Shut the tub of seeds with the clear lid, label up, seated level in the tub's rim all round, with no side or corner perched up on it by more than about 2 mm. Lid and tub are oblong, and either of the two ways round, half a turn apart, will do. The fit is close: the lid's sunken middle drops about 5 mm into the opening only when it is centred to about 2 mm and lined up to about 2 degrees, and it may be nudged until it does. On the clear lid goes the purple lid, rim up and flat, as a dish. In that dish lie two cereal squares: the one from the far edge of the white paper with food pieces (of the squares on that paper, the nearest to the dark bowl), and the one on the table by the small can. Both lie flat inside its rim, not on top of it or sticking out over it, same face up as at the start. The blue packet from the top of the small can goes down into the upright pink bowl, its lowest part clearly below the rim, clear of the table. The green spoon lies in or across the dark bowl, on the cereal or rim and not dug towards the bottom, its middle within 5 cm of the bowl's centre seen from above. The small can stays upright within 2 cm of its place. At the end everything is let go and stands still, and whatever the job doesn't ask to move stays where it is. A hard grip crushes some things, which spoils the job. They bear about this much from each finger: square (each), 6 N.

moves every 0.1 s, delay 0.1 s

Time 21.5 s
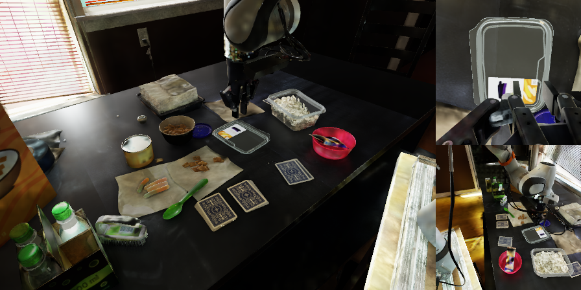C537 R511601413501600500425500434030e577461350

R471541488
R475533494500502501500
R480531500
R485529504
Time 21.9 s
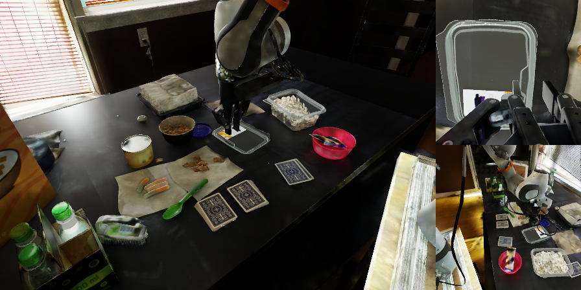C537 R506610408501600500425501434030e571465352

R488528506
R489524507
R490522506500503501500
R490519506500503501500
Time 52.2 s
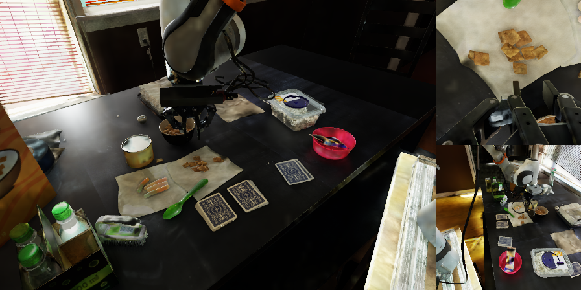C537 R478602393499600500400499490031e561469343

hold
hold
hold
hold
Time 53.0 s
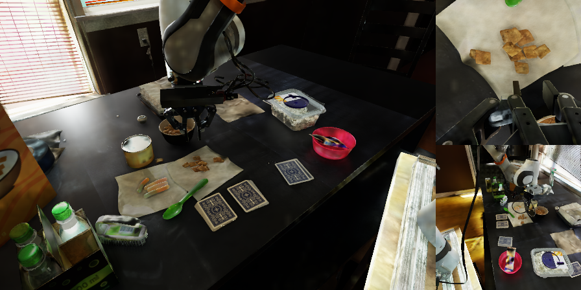C537 R479604393501600500401501487031e560470343

R499528500500489501500
R497526501500491502500
R496523501500493503500
R495516502500494503500
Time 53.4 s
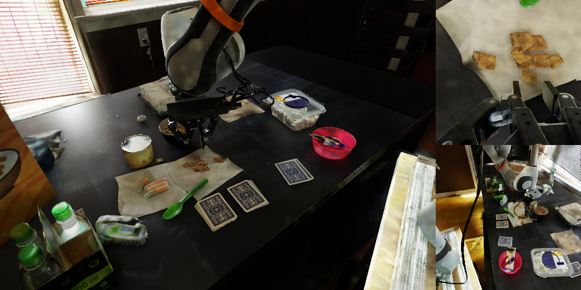C537 R480612393503600500402503479031e558473344

R495513502500496503500
R495511501500497503500
R495511501500497503500
R495511501500497503500
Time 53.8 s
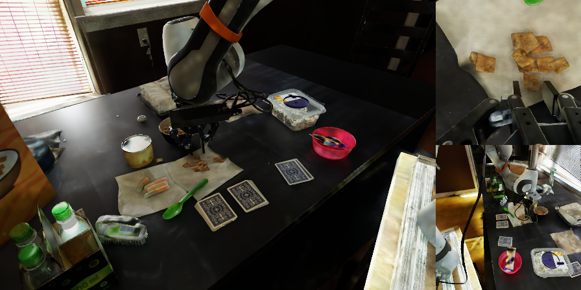C537 R480616393503600500403503477031e556475345

R495509501500498503500
R495509501500498503500
R495509501500498503500
R496508500500498503500
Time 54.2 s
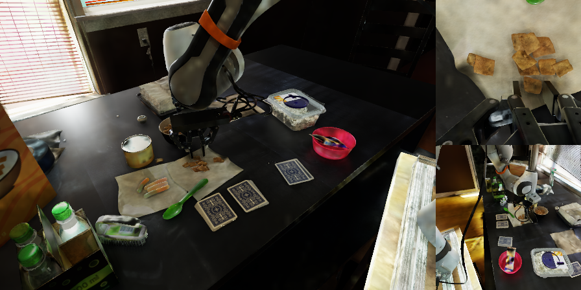C537 R480618393503600500403503477031e555476346

R496506500500498503500
R496504500499498503500
R495502500499498503500
R495501501499498503500
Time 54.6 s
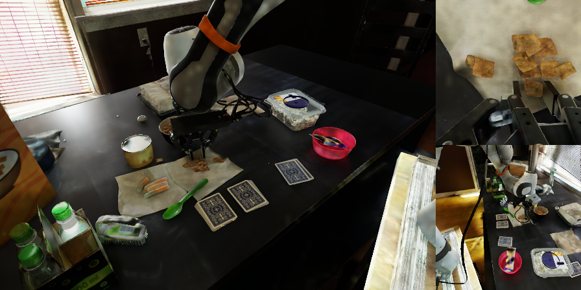C537 R480620393503600500403503477031e554477346

R496500500500498503500
R496500500500498503500
R497501500
hold
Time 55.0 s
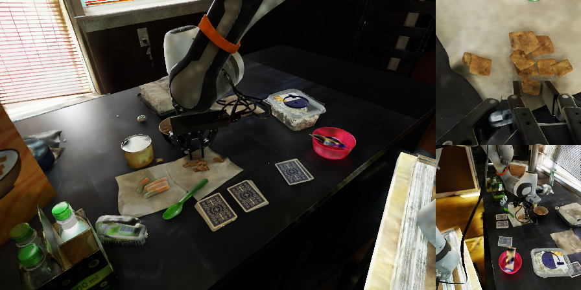C537 R479620393501600500403501475031e554477347

hold
R502500498
R502500498
R502499497
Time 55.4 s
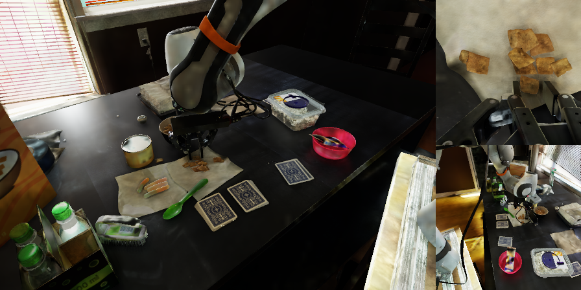C537 R478620394500600501403500475031e554478347

R502499498
R502499498
R501498499
R501498499
R500497499
R500497499
R501497499499501500487
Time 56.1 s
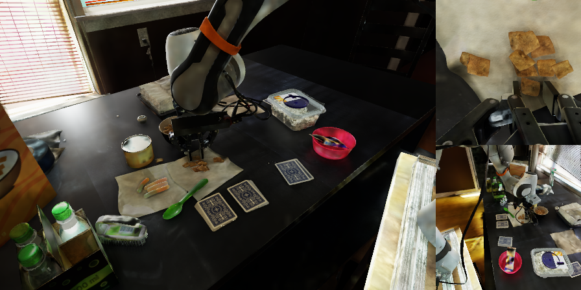C537 R479620393500600500403500475031e554477347

R501498499500500500487
R501498499500500500491
hold
hold
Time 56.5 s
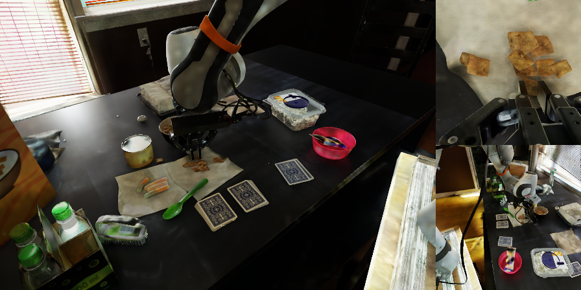C537 R479620393500600500403500475018e555477347

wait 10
R502491500
R504481499
R507466497
R511453495
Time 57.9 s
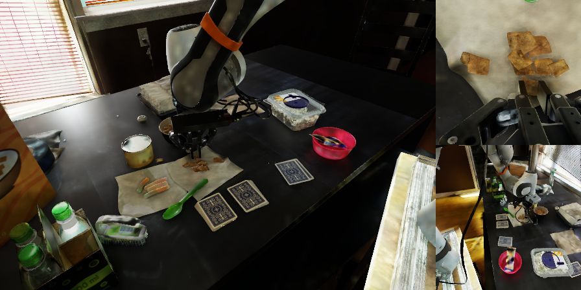C537 R478615393499600501403499475018e558473345

R517443494
R522436493
R537442503499503498500
R550450513500505498500
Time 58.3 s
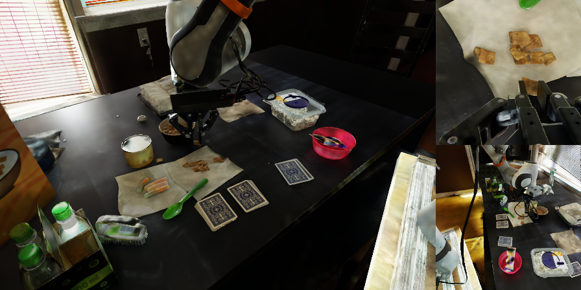C537 R481601392498600500403498476018e565466343

R564468526500508498500
R572484535500509498500
R575494540500509498500
R574499543500510498500
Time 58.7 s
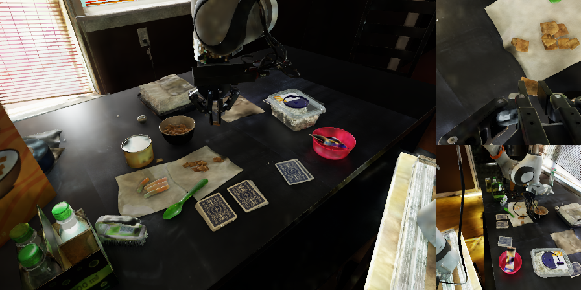C537 R500593401500600500401500485018e575459341

R570499544500510499500
R567498544501510500500
R565497544501510501500
R564497543501510501500
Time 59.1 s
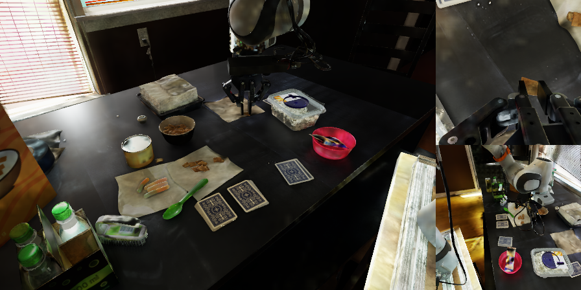C537 R521593414501600499400501496018e583456344

R564497543501510501500
R563497544501510502500
R562498544501510502500
R562498545501510501500
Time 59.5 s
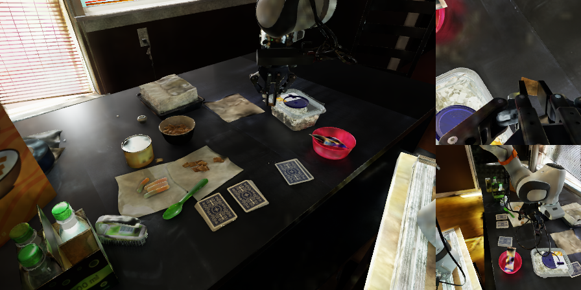C537 R542593426501600499400501507018e588455346

R556498542501509501500
R550498538502508501500
R538498532501506501500
R528499527501505500500
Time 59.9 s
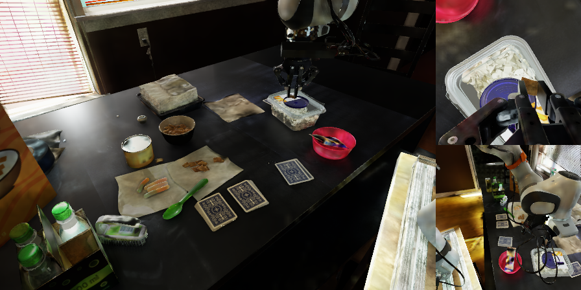C537 R559593436500600499401501516018e592455349

R515499520501503500500
R505499515
R499499513
R498500512
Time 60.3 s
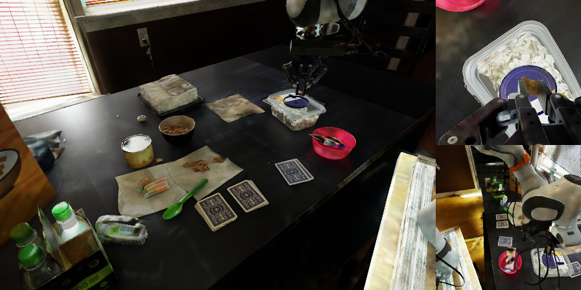C537 R563593438500600499402500519018e593455350

R498500512
R498500512
R498500511
R499502508
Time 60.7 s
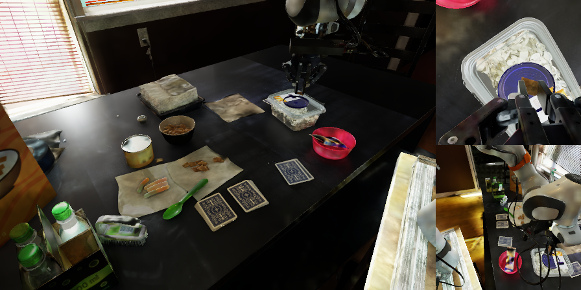C537 R563592440500600500402500519018e593455350

R500503505
R500502501
hold
hold
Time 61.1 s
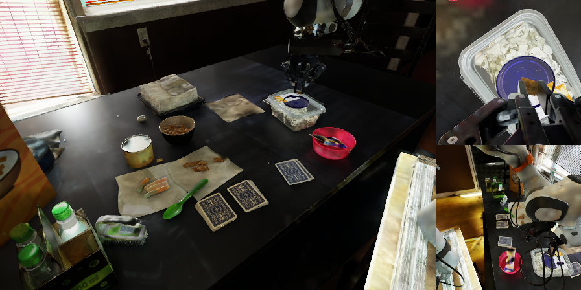C537 R563593441501600500402500519018e592456351

R500498498
R500498498
R500498498
R500498498
R500498498
R500498498
R500498498
R500506498
R500512499
R500517499
R501519499
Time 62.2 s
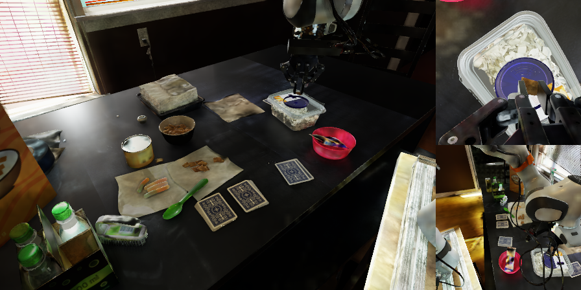C537 R562594440500600499402500519018e591456352

R502520501
R502519503
R501518504
R501516504
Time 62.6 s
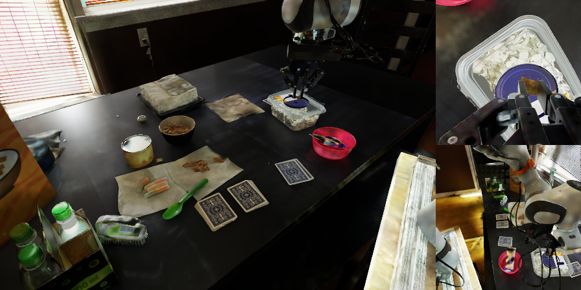C537 R562598440500600498402501519018e590458354

R501515504
R501515504
R501513505
R501511505
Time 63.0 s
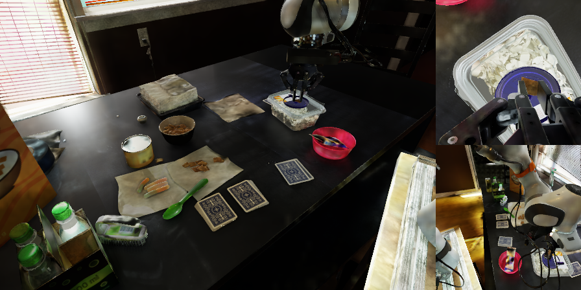C537 R562600440500600498402501519018e589458355

R501508505503500500511
R501507505503500500511
R501506504503500500509
R501506502
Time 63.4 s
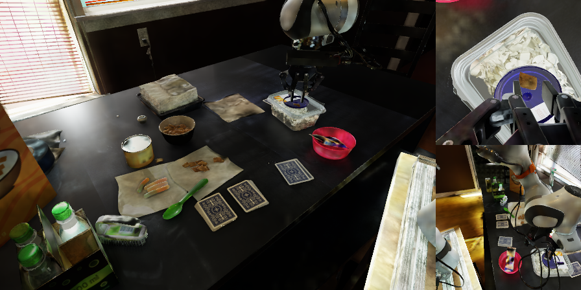C537 R562601441500600499402500519029e588459356

R501505500
R501503499
hold
hold
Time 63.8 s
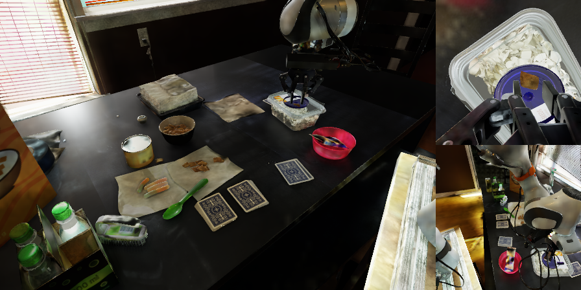C537 R563603441500600500402500519030e588460356

R500498499
R500498499
R500498499
R500498499
R500498499
R500498499
R500498499
R500498499
R500498499
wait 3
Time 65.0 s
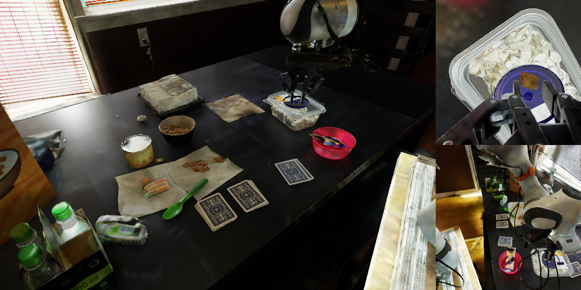C537 R563602441500600500402500519030e588459356

hold
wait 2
R496482498
R493463496499501500500
R473463483499509500500
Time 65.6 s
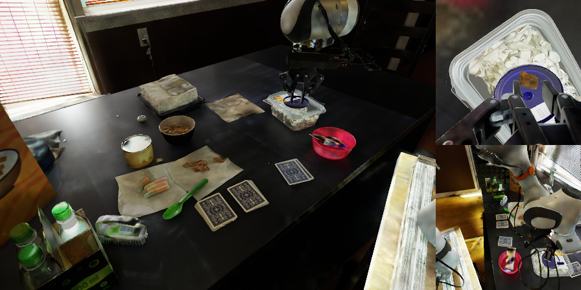C537 R562600441499600500402499519030e589458354

R455469471499517499500
R440482462500522498500
R434495456499524497500
R434501455499525496500
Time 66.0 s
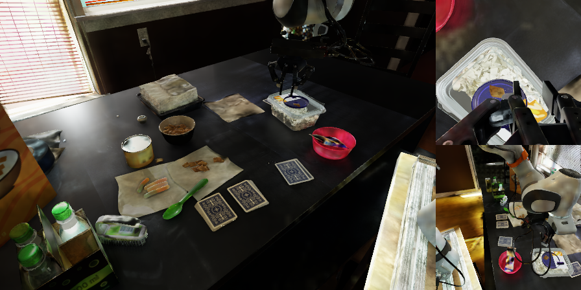C537 R543592430497600500408497538030e589455347

R436503458499526496500
R437503461500527496500
R437502464500527496500
R435503466500527496500
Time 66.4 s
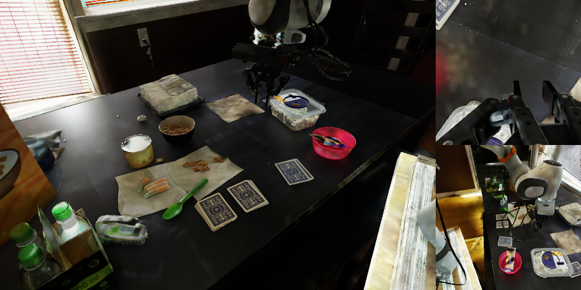C537 R525592417496600499418498558030e584455343

R432503468501526495500
R430505469501526495500
R429506469501527495500
R428507470501527495500
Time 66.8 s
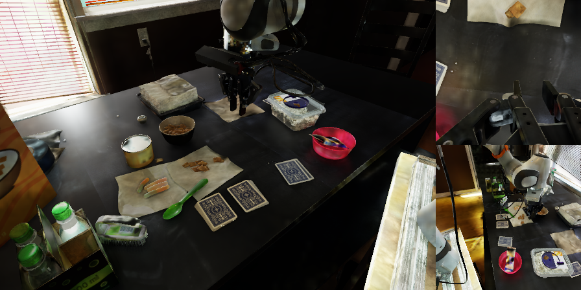C537 R505591404497600499435498576030e578457339

R428508470501527496500
R426508470500527496500
R425508468500527496500
R424509467500528497500
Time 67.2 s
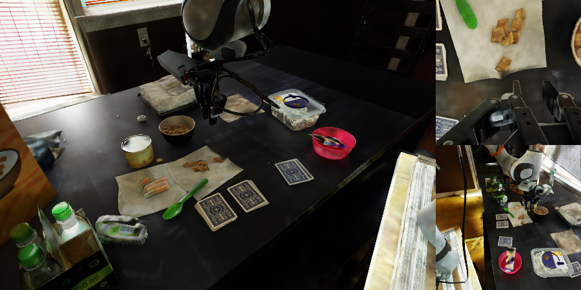C537 R485590393498600500455499590030e569461335

R423509467500528497500
R432519472500524497500
R441528477500521497500
R460537489500514497500
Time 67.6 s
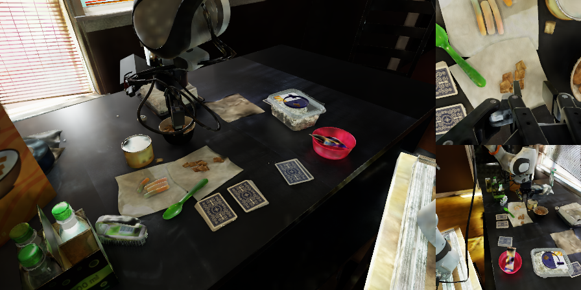C537 R466591382498600499477500597030e559468332

R476542498501509497500
R487533503501506497500
R490522505501504498500
R490512504501504499500
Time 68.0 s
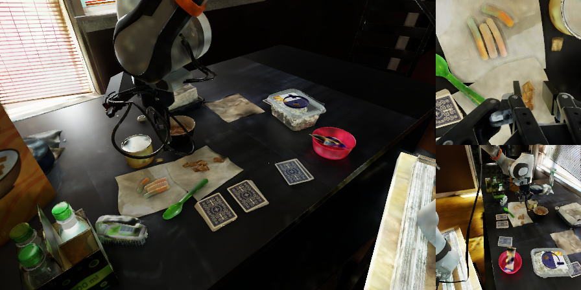C537 R462600381500600500482500598030e553474332

R490507504500503500500
R492506504500503500500
R493507503500503500500
R495507503
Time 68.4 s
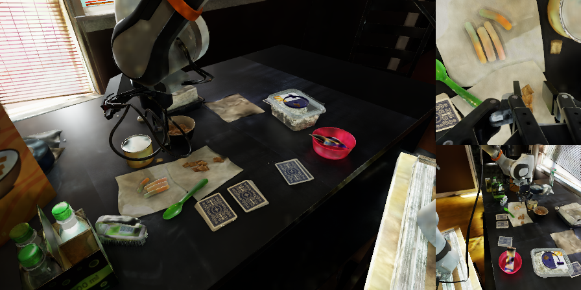C537 R461600381500600500483500599030e551475332

R496507502
R497504501
R499502500
hold
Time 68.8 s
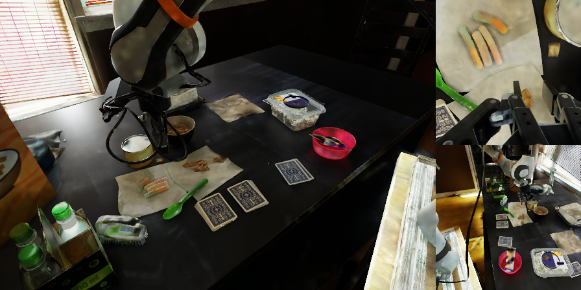C537 R460602382500600500485500599030e550477332

R501498498
R501497498
R502498498
R502498498
R502498498
R502498498
R502498499
R502498499
R502498499
R502498499
R502499499
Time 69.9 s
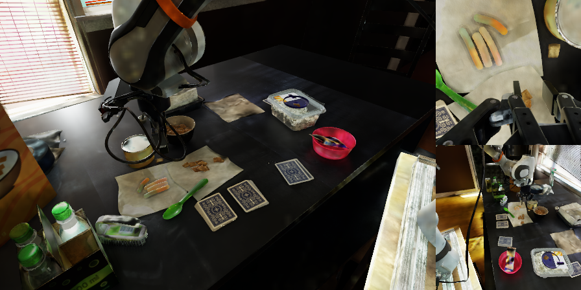C537 R459602382500600500485500599030e550477333

hold
hold
R502501500
R502501500
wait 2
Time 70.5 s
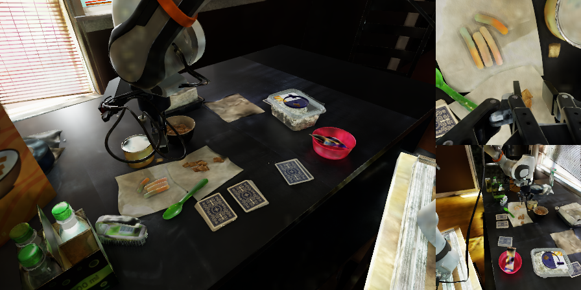C537 R460602382500600500485500599030e550477332

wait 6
R499514501501501500500
R498528503501502500500
R496541504501504500500
R494551506501505500500
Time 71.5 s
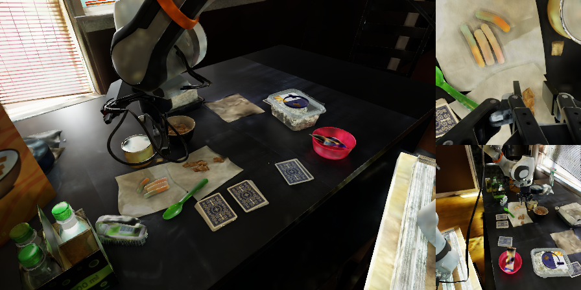C537 R461605381501600499486501599030e549478333

R489547512501505500500
R483538517501504501500
R476524522501503501500
R472514525501503501500
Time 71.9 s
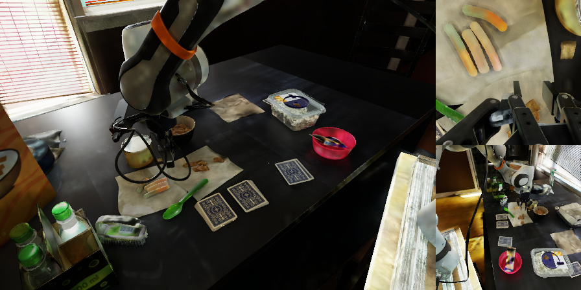C537 R461616383501600499489501599030e545484335

R471509525
R473508522
R478509517
R480511513
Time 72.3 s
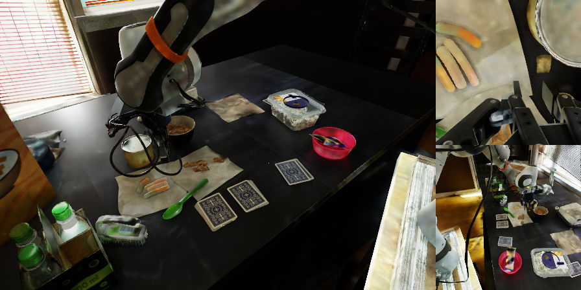C537 R456616390500600500490500599030e543488337

R483512511
R484512510
R485511508
R488513506
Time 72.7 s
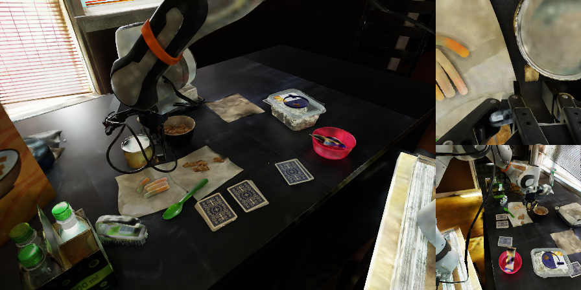C537 R454617393500600500490500600030e542492339

R490515503
R492516501
R493514501
R492511501
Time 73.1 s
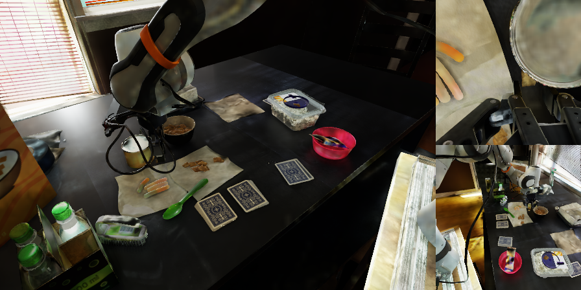C537 R453619393500600500490500600030e541493339

R492508502
R492507502
R492507502
R493508502
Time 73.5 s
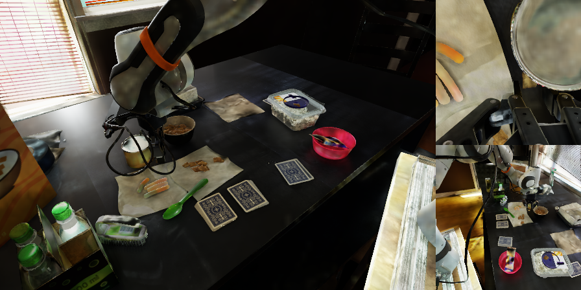C537 R453619393500600500490500600030e541494340

R494507502
R495506502
R497503501
hold
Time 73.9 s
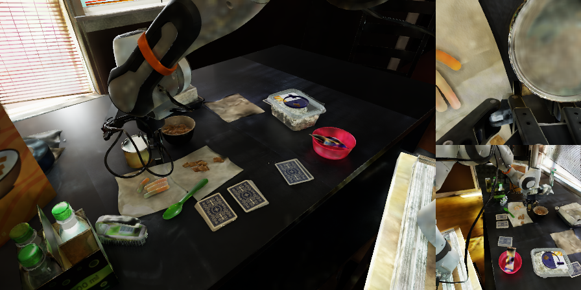C537 R451622393501600500490501600030e540497340

hold
hold
hold
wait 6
R501499500501500500485
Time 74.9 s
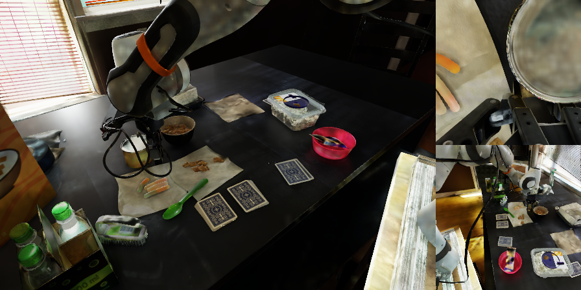C537 R451621393501600500491501600030e539497340

R501499500501500500485
R501499500500500500488
hold
hold
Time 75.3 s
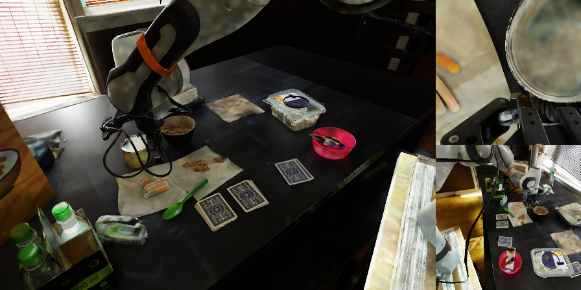C537 R451621394501600500491500600015e539497340

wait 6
R503496497
R504494495
R509490489
R513488484
R516485481
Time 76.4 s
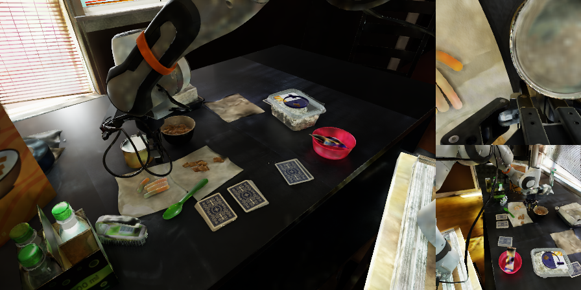C537 R452620392501600499490501600015e540495339

R518484479
R518475480
R517467482
R516453485
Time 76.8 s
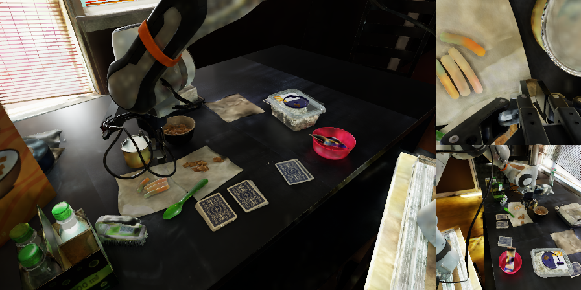C537 R456615386502600499490501600015e543487335

R516443488
R526441496501496501500
R537444503501493500500
R547461513501488499500
